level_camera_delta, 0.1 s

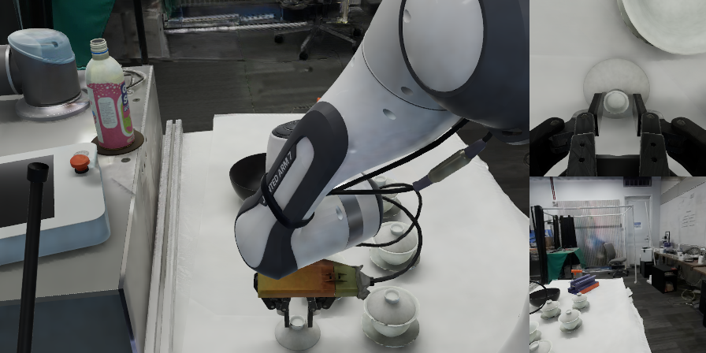R 28 695 643, 0 100 0, 100 0 -2, 29. Camera 732, -2 55 83, 100 4 0

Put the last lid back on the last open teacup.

R500500500500500500471
